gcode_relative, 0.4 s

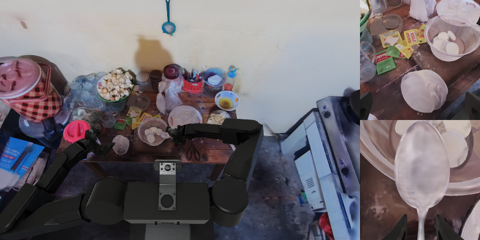R 424 -3 68, 13 56 -82, 99 -12 8, 30. L 341 331 228, 66 -49 -57, -59 -80 0, 99. Camera -131 -30 1219, 51 -1 -86, 1 -100 1

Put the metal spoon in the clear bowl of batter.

T1 G91 G1 X0.5 Y0.3 Z4.3 A0.4 B-0.2 C0.6 S0.0
